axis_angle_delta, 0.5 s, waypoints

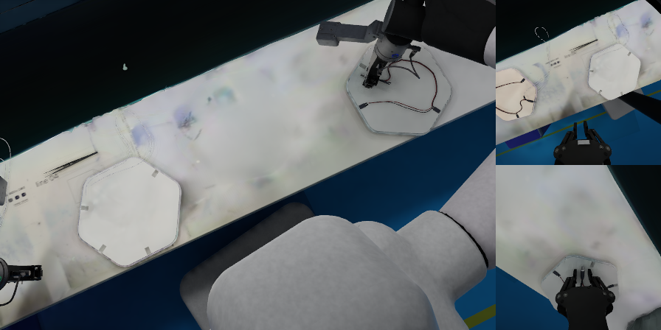R 319 -436 29, 0 0 -100, 60 -80 0, 26. L 335 368 153, 0 0 -100, -50 -86 0, 17. Camera 110 37 1093, 18 -12 -98, -56 -83 0

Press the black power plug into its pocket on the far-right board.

right position: 0.0 0.0 0.0; rotation: -0.55 -0.83 -0.11 0.1; gripper: 0.0
left position: 0.0 0.0 0.0; rotation: -0.15 -0.70 0.70 0.1; gripper: 1.7
